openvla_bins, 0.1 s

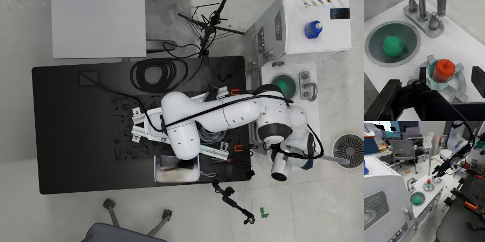R 559 37 1890, 39 -62 68, 81 58 5, 60. Camera 2029, 5 0 -100

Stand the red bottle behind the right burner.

128 128 128 128 128 128 173
